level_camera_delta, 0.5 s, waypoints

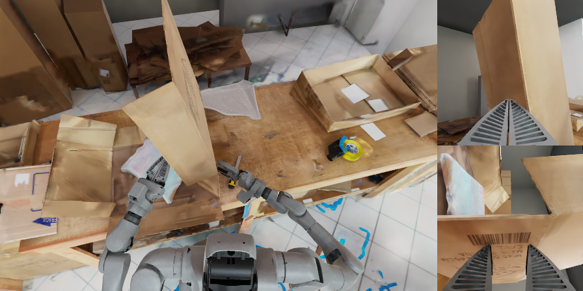R 25 1066 576, -84 -1 55, 1 -100 -1, 61. L -182 826 489, 39 -14 91, 92 0 -40, 0. Camera 1309, 1 84 55, 100 -2 0

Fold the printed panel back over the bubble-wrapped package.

R500500501500500500499 L490514498499500500500
